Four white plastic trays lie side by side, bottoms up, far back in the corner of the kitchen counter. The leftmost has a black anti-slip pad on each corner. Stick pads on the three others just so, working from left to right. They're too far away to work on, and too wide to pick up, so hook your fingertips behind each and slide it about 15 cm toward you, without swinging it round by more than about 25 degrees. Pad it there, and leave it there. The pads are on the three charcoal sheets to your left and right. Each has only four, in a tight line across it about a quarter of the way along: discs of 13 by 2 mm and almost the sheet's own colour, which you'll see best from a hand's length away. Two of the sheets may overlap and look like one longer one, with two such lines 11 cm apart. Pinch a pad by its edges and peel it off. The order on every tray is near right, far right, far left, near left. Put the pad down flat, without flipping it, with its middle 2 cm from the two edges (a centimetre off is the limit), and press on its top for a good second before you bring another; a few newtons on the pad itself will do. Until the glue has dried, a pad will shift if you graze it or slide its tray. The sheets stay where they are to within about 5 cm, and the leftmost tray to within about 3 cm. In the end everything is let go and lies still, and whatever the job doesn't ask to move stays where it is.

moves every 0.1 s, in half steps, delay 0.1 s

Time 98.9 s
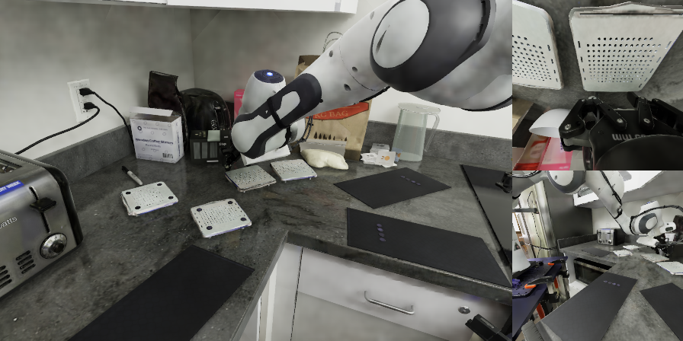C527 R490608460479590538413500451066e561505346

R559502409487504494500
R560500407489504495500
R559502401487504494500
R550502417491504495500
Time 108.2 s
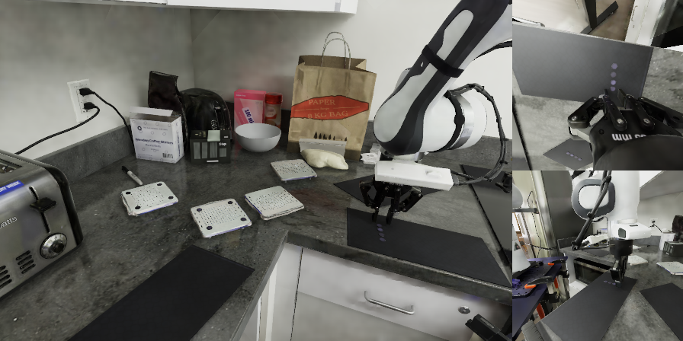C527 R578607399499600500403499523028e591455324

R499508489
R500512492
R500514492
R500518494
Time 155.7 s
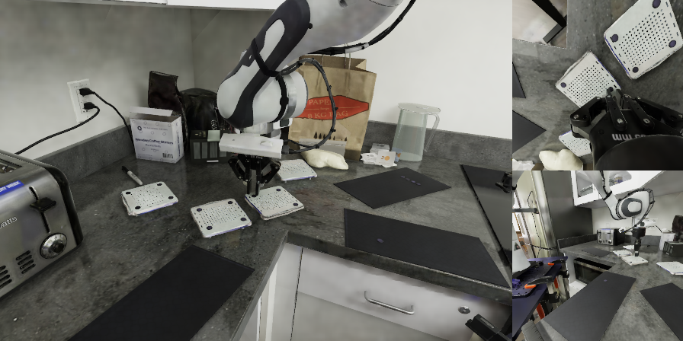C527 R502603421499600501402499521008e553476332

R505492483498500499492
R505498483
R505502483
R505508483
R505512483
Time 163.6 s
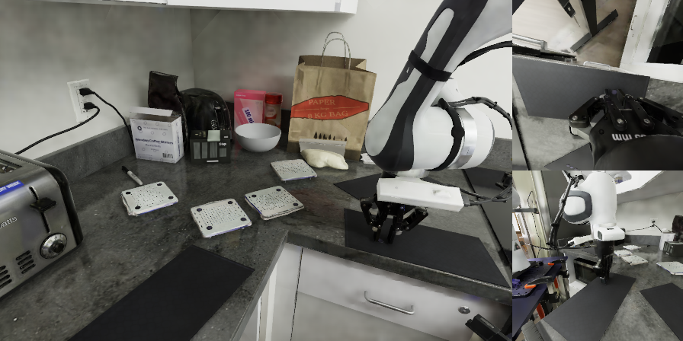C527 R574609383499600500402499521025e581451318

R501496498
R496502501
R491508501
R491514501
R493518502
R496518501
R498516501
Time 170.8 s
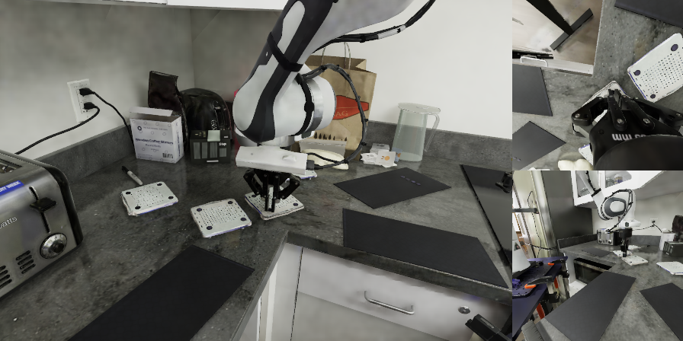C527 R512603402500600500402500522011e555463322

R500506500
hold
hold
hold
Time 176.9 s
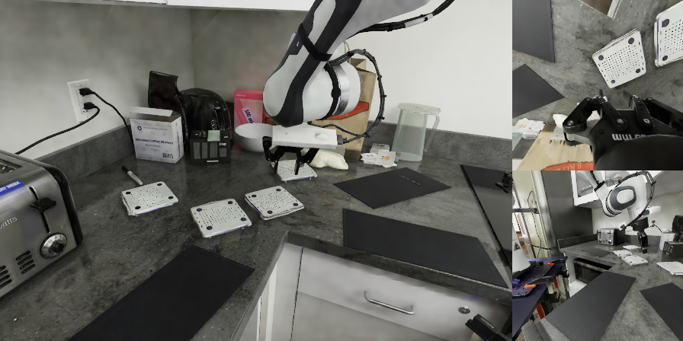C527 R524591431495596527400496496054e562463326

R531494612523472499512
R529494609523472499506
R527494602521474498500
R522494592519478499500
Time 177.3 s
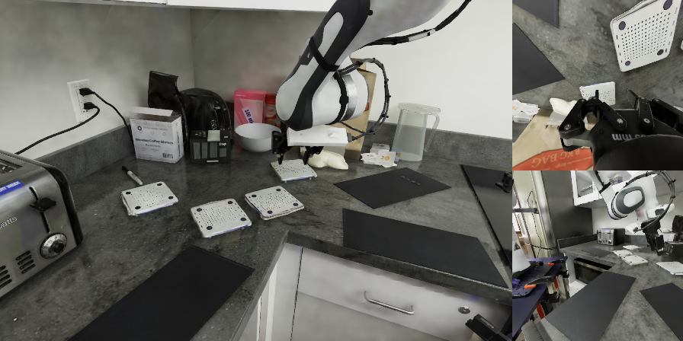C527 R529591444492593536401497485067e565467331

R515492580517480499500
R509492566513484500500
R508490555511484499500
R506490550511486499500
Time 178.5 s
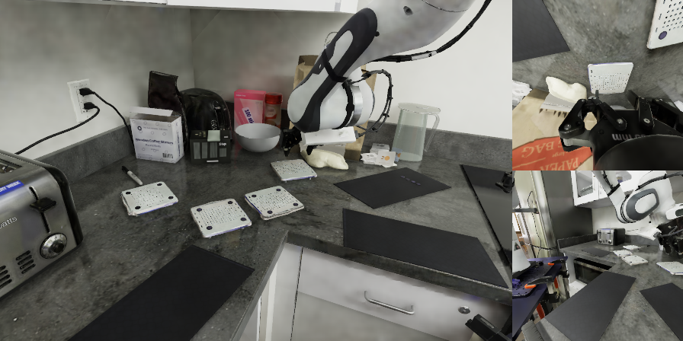C527 R533592458487589543403498474067e571475338

R502488520505494497500
R501486517505494497500
R503486518505494497500
R504490516504494499500
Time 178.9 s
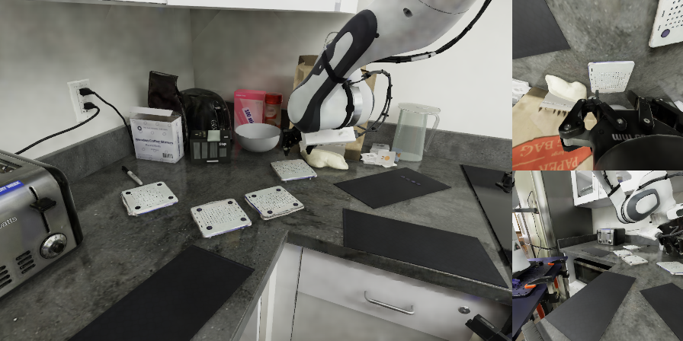C527 R533591460487589544404499473067e571475339

R503494511
R503498505
hold
hold
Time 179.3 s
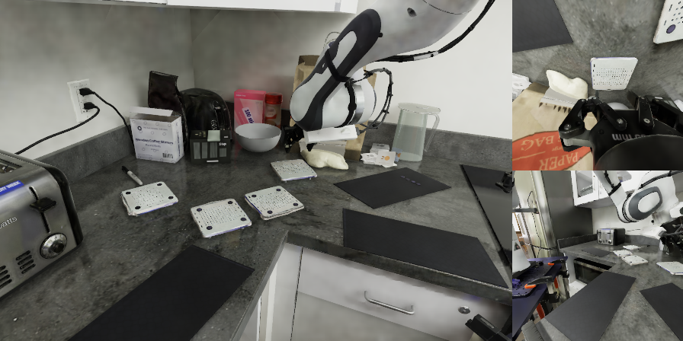C527 R534590461486588545404500471067e572476339

R496502499
R496500499
hold
hold
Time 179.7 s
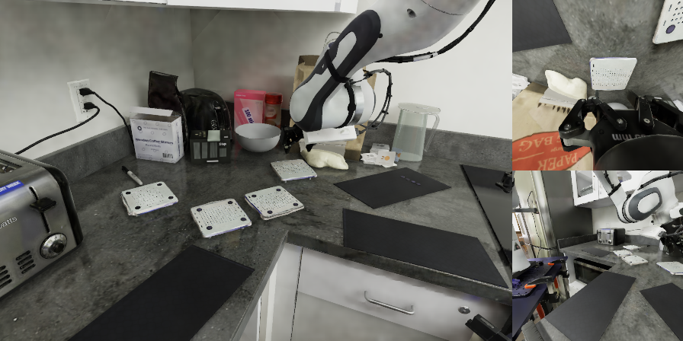C527 R534590461486588545404499471067e572477339

hold
R495508517
R490516534
R482528559
R475538576
R475538568
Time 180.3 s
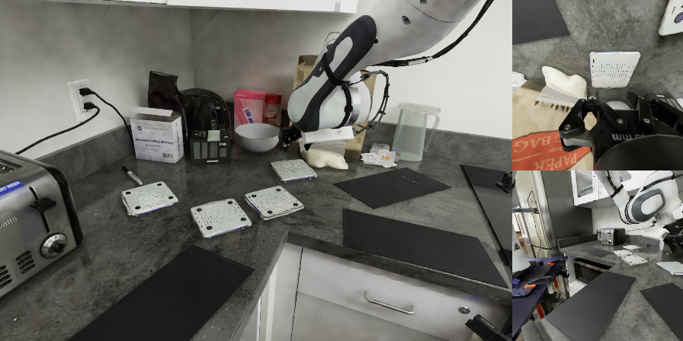C527 R532592467485587547404499471067e572482342

R473544573
R470548577
R473542569
R476554559
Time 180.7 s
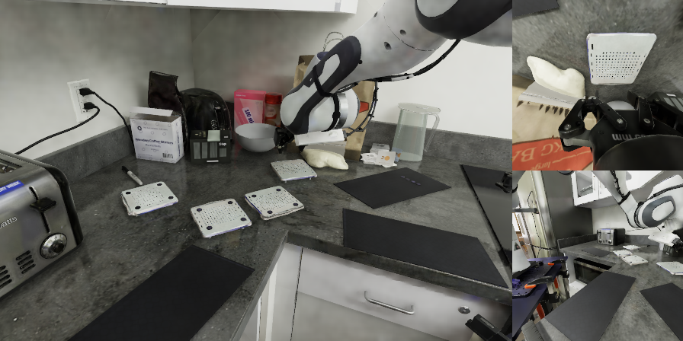C527 R530597475485587546404499471067e570492346

R479566550
R483562537
R486556527
R491534510497500497500
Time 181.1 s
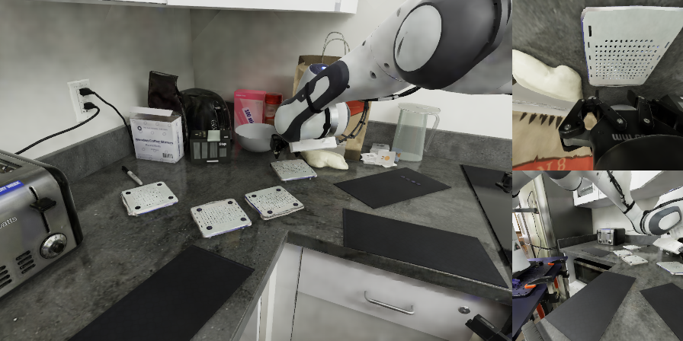C527 R528606482486587546404499471067e569506348

R495516496494500498500
R506504475490500497500
R513496458489500495500
R527496433483500493500
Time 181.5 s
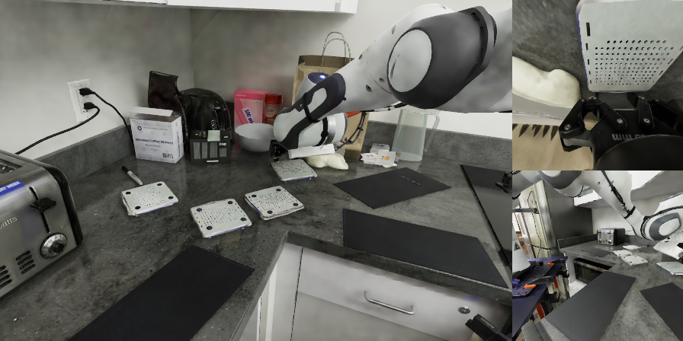C527 R528609482486587546404499471067e569509349

R538496409481500494500
R550498390477500493500
R558496378478500491500
R558492371478500491500
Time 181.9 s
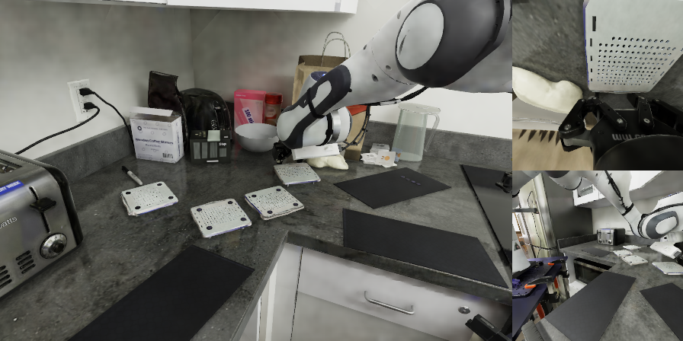C527 R531610475487590541404499471067e570503348

R557488367480500492500
R557486369479500494500
R559486369479500494500
R553488380481500494500
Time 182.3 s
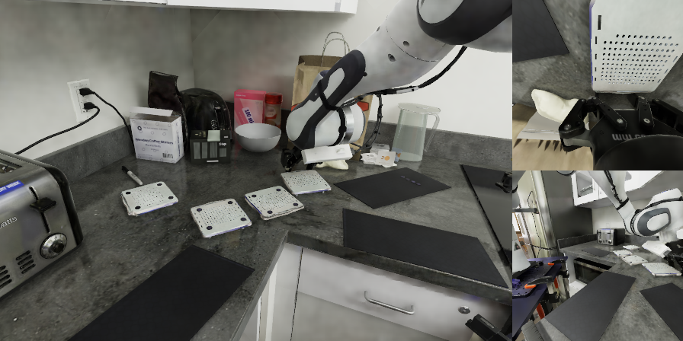C527 R538611460490594533404499472067e573490345

R546488389483500495500
R534486408487498496500
R526486422489498497500
R518486441492500498500
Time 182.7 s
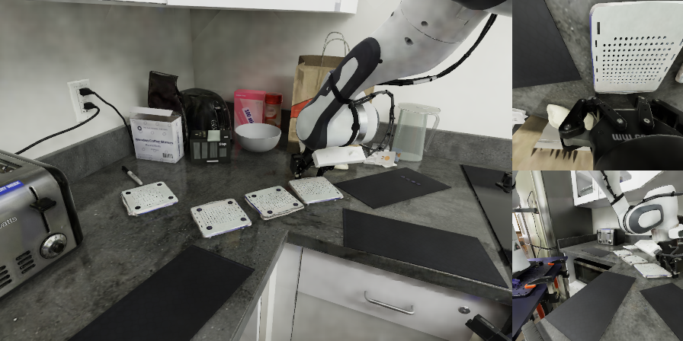C527 R543611451492596527404500472067e575483343

R514486454
R509476471
R505466483
R506440487
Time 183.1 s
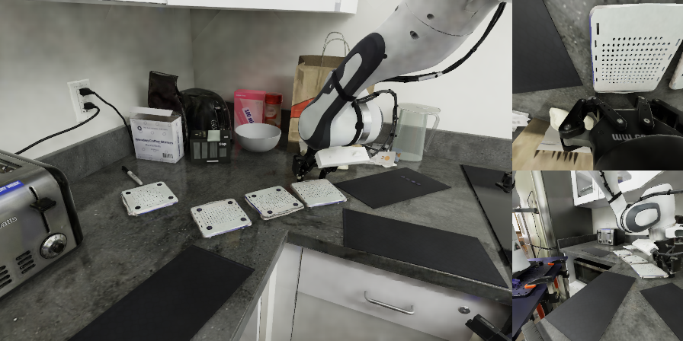C527 R544610449492596526404500471067e575480342

R505418485
R506412479
R509416471492500498500
R510442466492500498500
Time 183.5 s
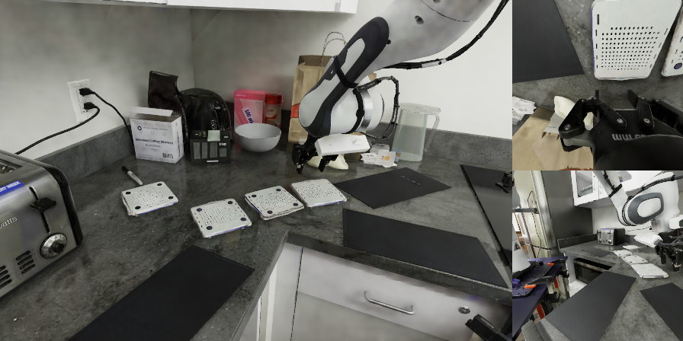C527 R543599452491595529404500471067e575476340

R512466462490500497500
R512486462490500499500
R511494464490500499500
R510494466492500500500
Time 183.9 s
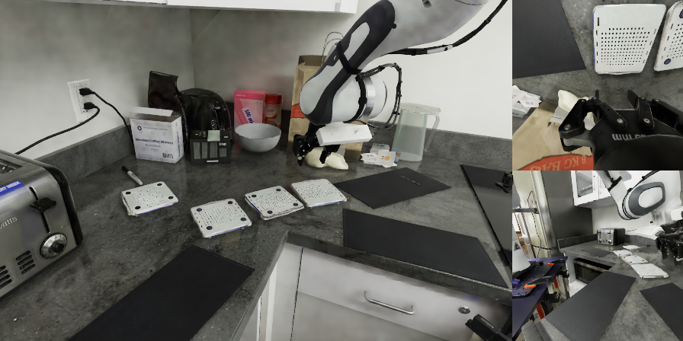C527 R543596451491595529404500471067e576473338

R510492467492500498500
R507490471492500498500
R504490478
R502492488
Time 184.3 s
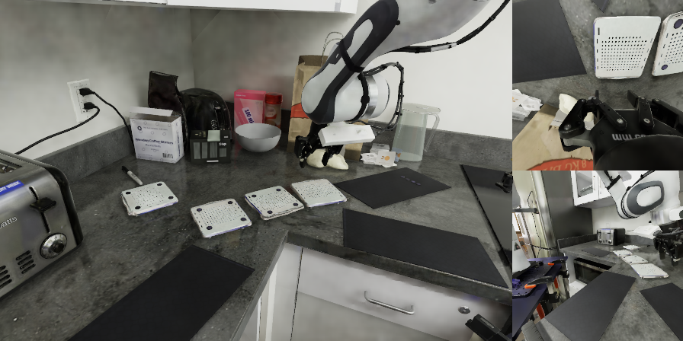C527 R544596447492596525404500471067e577471337

R501496496
hold
R499504504
R499506504
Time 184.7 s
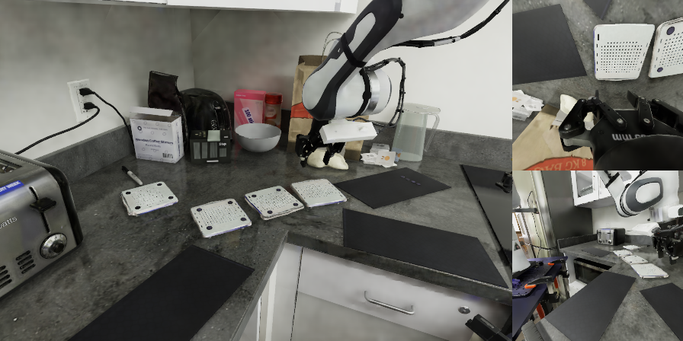C527 R545595446493597525404500471067e577470336

R498504506
R498504506
R498504506
R498504506
R498504506
R498504506
R524504511500498500500
R549502517496496499500
R577502523494494498491
R590500527492492498491
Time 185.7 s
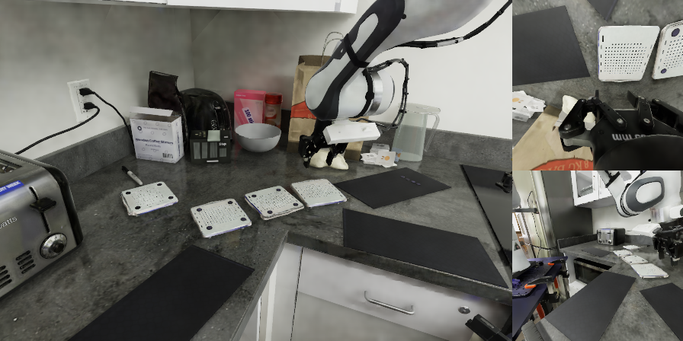C527 R550595447493597523405501470064e579470337

R591498530492490498493
R587500531492490498488
R582500531492488498488
R581502531492488498491
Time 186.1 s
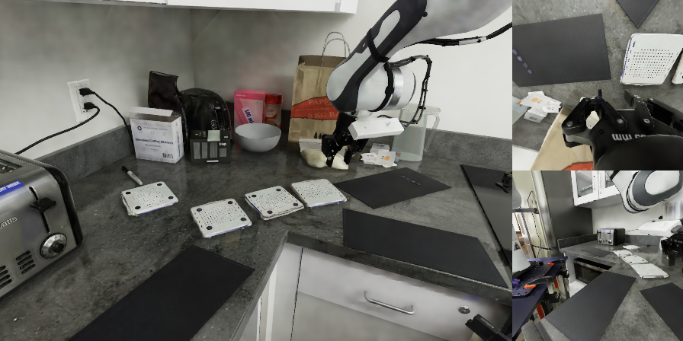C527 R564595450494598520406501467050e585471338

R580502533492488500489
R582502533492490500489
R584502534492490500491
R584502534492490498494
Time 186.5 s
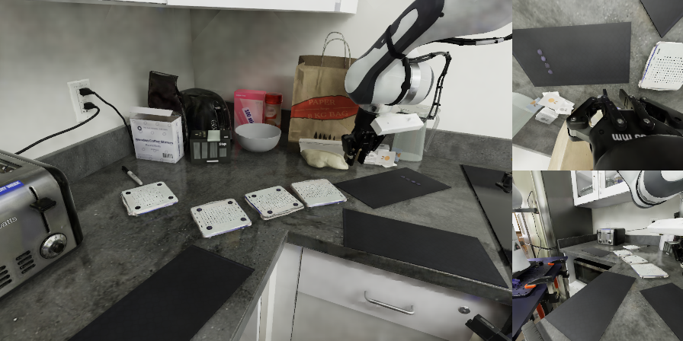C527 R580595453495599514408501462034e592474340

R583502536492488498494
R583502536492488498500
R585502538492488498500
R586504539492490498500
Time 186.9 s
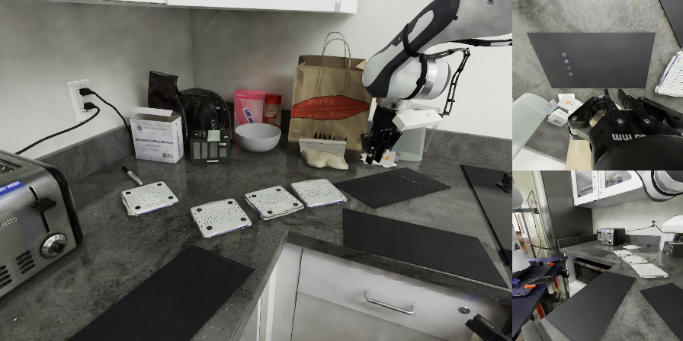C527 R594594456496599510410501457028e597479342

R588504539492490498500
R590506540493490496500
R592508541493490496500
R594508541493488496500
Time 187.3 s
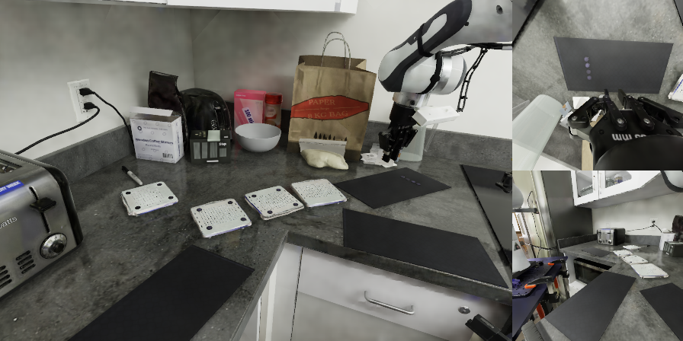C527 R606594458497600506411499454028e601484344

R586524539494490494500
R576538538494490494500
R563546534496492493500
R553546531499494491500
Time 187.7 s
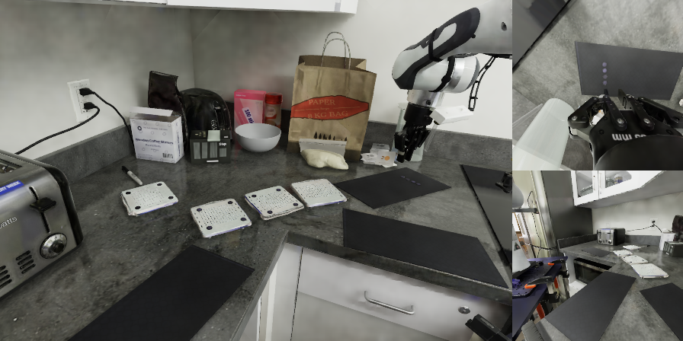C527 R617596461496600501413497450028e605494346

R544536528499496491500
R531530522500496492500
R523524520500496492500
R518524516500498492500
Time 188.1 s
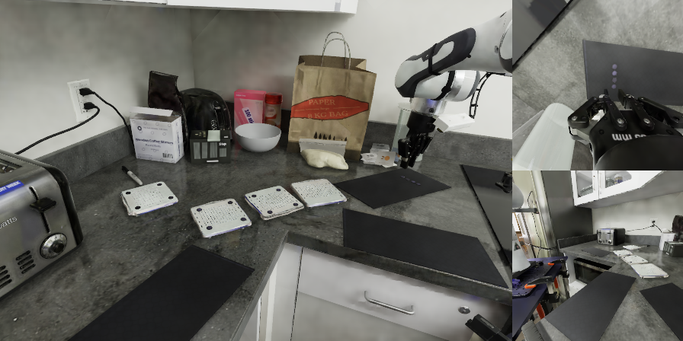C527 R622602463496600500414496449028e606505348

R517522513500498492500
R514520510501498490500
R512520510501498490500
R512520510501498490500
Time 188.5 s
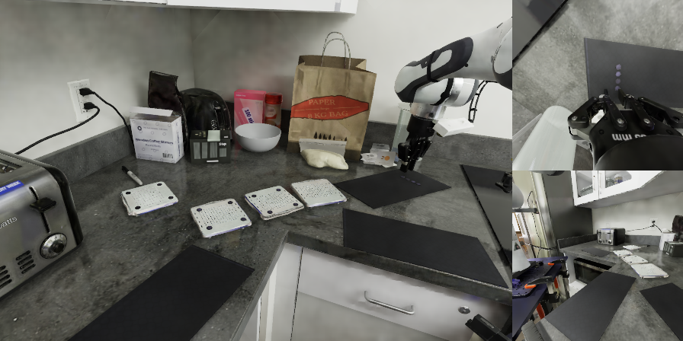C527 R623606464496600500414496449028e606509349

R511514512501498490500
R511510512501498490500
R511504512501498490500
R512502510501498490500
